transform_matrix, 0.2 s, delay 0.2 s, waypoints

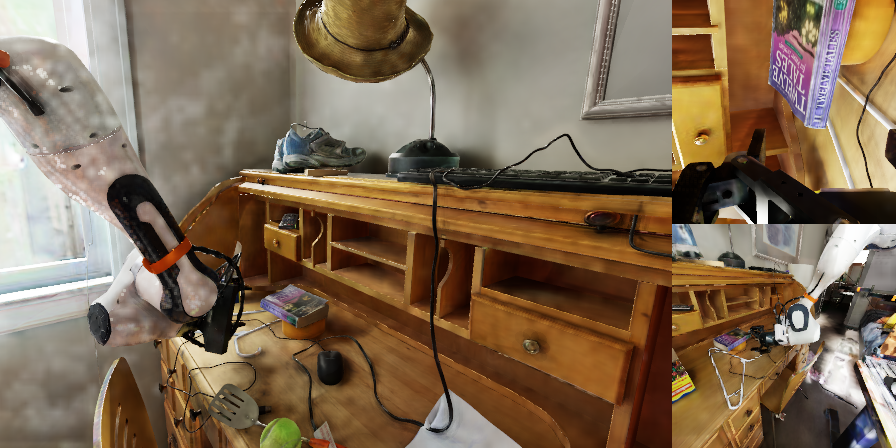R 691 -21 100, 95 17 -28, -27 -4 -96, 81. Camera 222 -675 459, 77 61 -19, 62 -78 2
matrix: 0.174 -0.275 0.946 0.691 -0.985 -0.044 0.169 -0.021 -0.005 -0.961 -0.278 0.100; gripper: 0.081

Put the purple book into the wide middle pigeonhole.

matrix: 0.168 -0.278 0.946 0.697 -0.986 -0.049 0.160 -0.018 0.002 -0.959 -0.283 0.099; gripper: 0.080
